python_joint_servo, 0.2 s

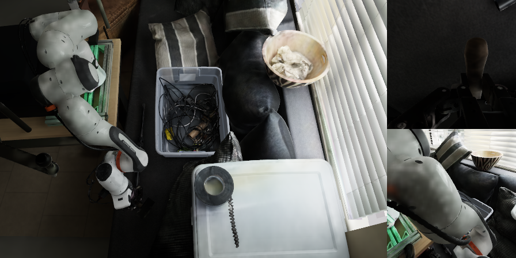R joints -80 67 10 -99 20 179 -60, 215 -604 -205, 21 -18 -96, 60 80 -2, 22. Camera 472 -891 1128, 2 45 -89, 100 -6 -1
arm.servo_j([-1.391, 1.167, 0.179, -1.726, 0.348, 3.126, -1.051])
arm.gripper.move(0.022)

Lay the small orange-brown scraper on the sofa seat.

arm.servo_j([-1.415, 1.292, 0.190, -1.558, 0.316, 3.065, -1.090])
arm.gripper.move(0.000)
